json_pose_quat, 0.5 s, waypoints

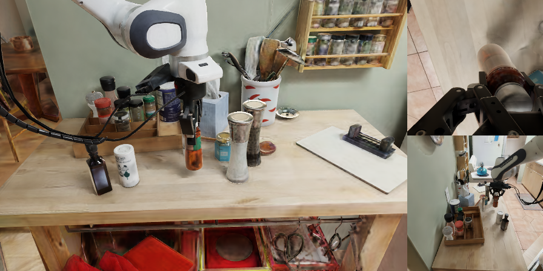R 550 -78 134, 1 0 -100, 79 61 1, 42. Camera 176 -568 494, 55 66 -50, 76 -65 -3
{"arm": {"position": [0.550, -0.078, 0.134], "rotation": [0.005, 0.441, 0.898, 0.002], "gripper": 0.042}}

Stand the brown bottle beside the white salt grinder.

{"arm": {"position": [0.566, -0.096, 0.106], "rotation": [0.001, 0.500, 0.866, -0.001], "gripper": 0.003}}
